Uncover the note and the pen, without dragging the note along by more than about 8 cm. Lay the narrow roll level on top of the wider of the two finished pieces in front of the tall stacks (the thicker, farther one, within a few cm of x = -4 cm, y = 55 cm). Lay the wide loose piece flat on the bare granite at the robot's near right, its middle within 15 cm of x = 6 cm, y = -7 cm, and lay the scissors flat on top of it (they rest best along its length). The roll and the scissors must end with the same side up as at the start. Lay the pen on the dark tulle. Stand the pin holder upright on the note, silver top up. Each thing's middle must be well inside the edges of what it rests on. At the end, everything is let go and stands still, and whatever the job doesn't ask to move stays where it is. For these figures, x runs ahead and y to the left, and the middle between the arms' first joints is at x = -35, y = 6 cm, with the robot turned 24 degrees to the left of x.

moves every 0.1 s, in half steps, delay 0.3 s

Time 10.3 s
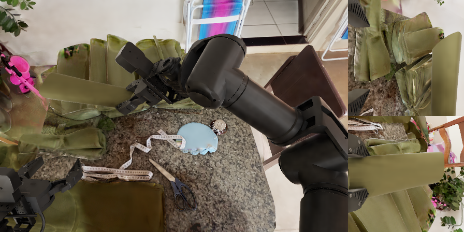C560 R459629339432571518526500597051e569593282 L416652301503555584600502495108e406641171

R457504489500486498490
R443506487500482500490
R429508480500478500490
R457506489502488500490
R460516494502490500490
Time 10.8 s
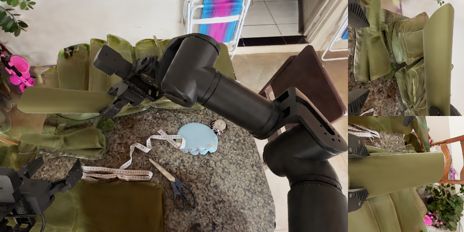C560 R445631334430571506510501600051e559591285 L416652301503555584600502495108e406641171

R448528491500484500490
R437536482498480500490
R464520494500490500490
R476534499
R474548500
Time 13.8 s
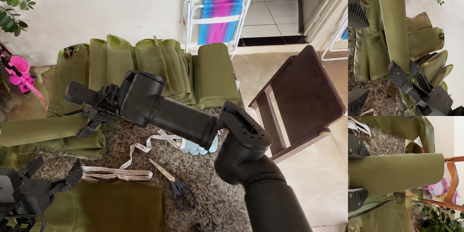C560 R418659329429571494492500600051e535599284 L416652301503555584600502495108e406641171

R500514496
R500514496
R500514498
R500516498
R498510496500500500523
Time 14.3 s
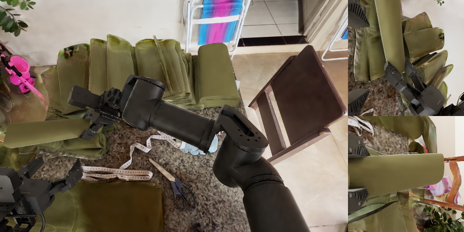C560 R418663329429571494492500600051e534601283 L416652301503555584600502495108e406641171

R500504496500500500523
R500502496500500498519
R500502498500500498508
hold
hold
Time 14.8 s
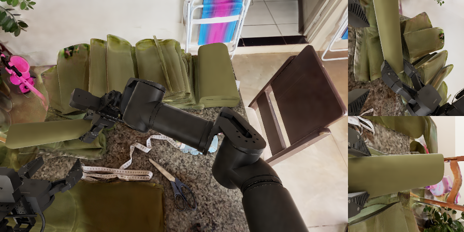C560 R418665329429571494492500600067e534602283 L416652301503555584600502495108e406641171

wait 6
R518476501
R538454502
R559428511
R569414512
R577418512500504502500
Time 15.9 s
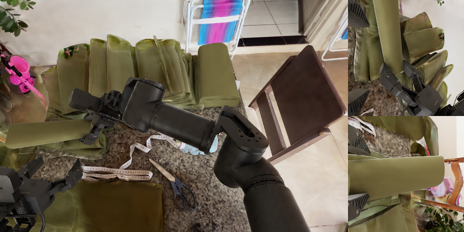C560 R420663328430571494491500600071e537601283 L416652301503555584600502495108e406641171

R585430513500508502500
R584456511500520500500
R576470510502528500500
R558482499500522502500
R560490501500522502506
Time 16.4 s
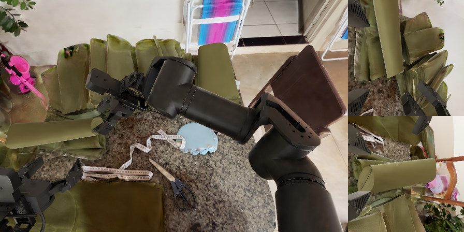C560 R439645330430571497497501600071e555595285 L416652301503555584600502495108e406641171

R570494504500526500506
R568498504500524500505
R566496502500524502505e544530468
R572496502498526502500e542532464
R566496502498524502500
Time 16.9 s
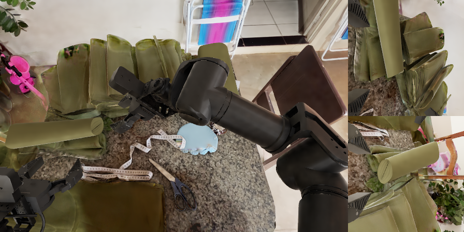C560 R455641332431571514519499598076e570597279 L416652301503555584600502495108e406641171

R568498504500526500500
R572498504500528500500
R566498504498524500500
R568500508498524500505
R574500510500528500505
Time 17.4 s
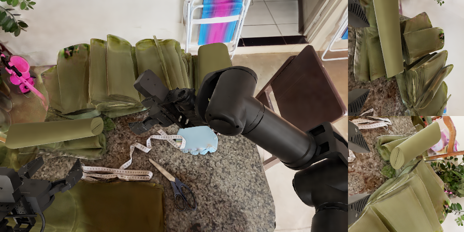C560 R472640332436571530541499591080e580603271 L416652301503555584600502495108e406641171

R564502510500524500500
R561502512500524500505
R569502518500530500500
R559504517498524500500
R557506519498524502500
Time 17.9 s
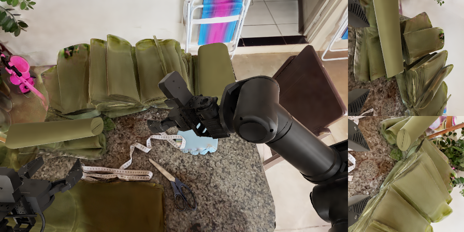C560 R489640335444571543561499580084e589605264 L416652301503555584600502495108e406641171

R567506528500528502500
R559508523500524500500
R555510525500524500500e507510484
R560510534500526500500e505512484
R562512536498524500500
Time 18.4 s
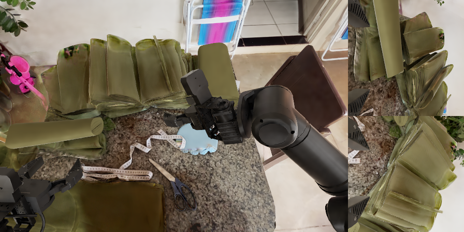C560 R504640340455570555577500563087e594605258 L416652301503555584600502495108e406641171

R558514539498524500500
R561514546500528500500
R557516545500526502500
R551518547500524502500
R551518553500526500500
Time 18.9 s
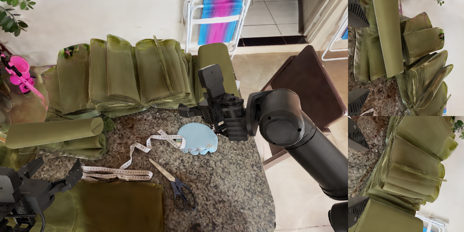C560 R518642349469570564589499545087e596607255 L416652301503555584600502495108e406641171

R549518553498526500500
R530512534500516500500
R530510536500516502500
R539516546500520502500
R547518555500524500500
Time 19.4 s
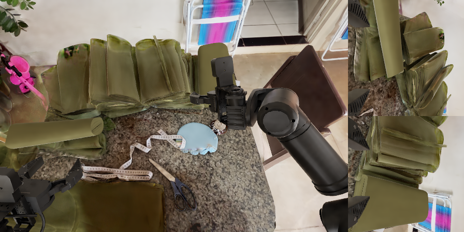C560 R531646362483570569597499525087e593609256 L416652301503555584600502495108e406641171

R528512534500516500500e475514513
R528512536500516500500e473514514
R538516544500520502500
R540514544500520502500
R532512536500516500500
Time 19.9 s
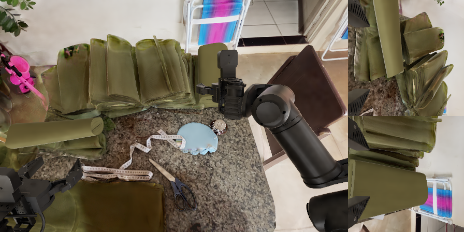C560 R539649372494570572600499509087e588612259 L416652301503555584600502495108e406641171

R524510529500514500500
R521508523500512500500
R517506519500508500500
R515506515498506500500
R511506513500506502500
